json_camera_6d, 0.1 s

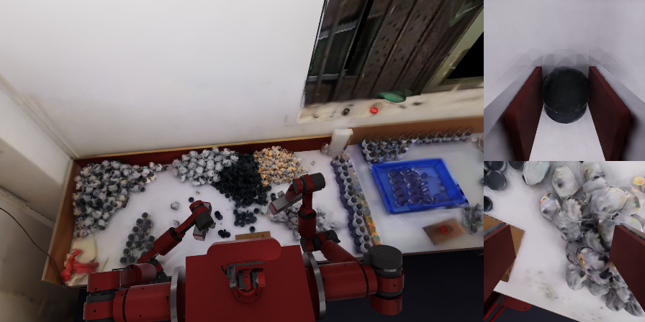R 187 207 1280, -5 41 91, 86 -44 24, 64. L -175 330 1390, 2 52 85, -17 85 -51, 27. Camera 1372, -2 -52 -85
{"right": {"position": [0.187, 0.207, 1.280], "rotation": [-0.505, -0.796, 0.334, 0.862, -0.444, 0.244], "gripper": 0.064}, "left": {"position": [-0.175, 0.330, 1.390], "rotation": [0.986, 0.131, -0.108, -0.168, 0.845, -0.508], "gripper": 0.027}}

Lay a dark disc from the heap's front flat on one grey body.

{"right": {"position": [0.187, 0.207, 1.280], "rotation": [-0.504, -0.796, 0.334, 0.862, -0.444, 0.244], "gripper": 0.064}, "left": {"position": [-0.175, 0.330, 1.390], "rotation": [0.986, 0.131, -0.107, -0.168, 0.845, -0.508], "gripper": 0.000}}
